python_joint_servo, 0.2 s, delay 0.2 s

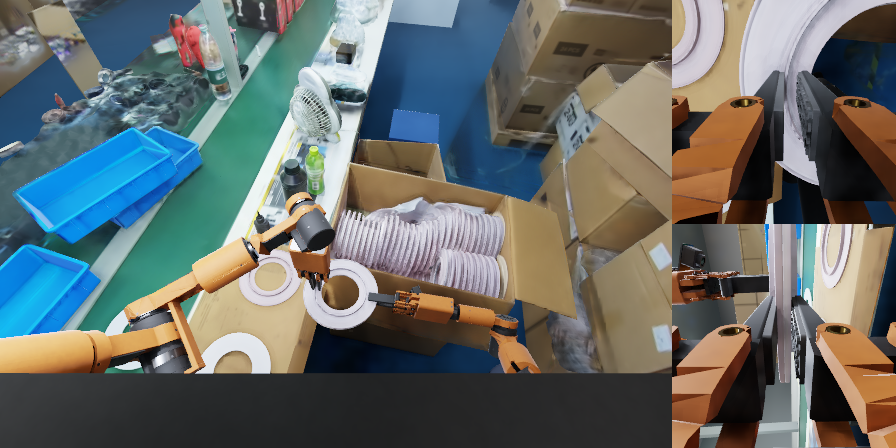R joints 113 -92 -40 -26 49 98 -48, 392 -102 138, 20 98 -5, -2 -4 -100, 8. L joints -114 -104 148 -77 -16 99 -50, 426 48 150, -1 -5 -100, -20 -98 5, 8. Torso joints 148. Base. Camera 59 0 924, 59 0 -81, 0 -100 0
right.servo_j([1.967, -1.602, -0.690, -0.454, 0.857, 1.719, -0.834])
right.gripper.move(0.008)
left.servo_j([-1.997, -1.812, 2.591, -1.345, -0.274, 1.728, -0.872])
left.gripper.move(0.008)
torso.move(0.148)
base.move(0.000, 0.000, 0.000)

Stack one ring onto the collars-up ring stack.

right.gripper.move(0.006)
left.servo_j([-1.998, -1.786, 2.584, -1.373, -0.287, 1.736, -0.863])
left.gripper.move(0.000)
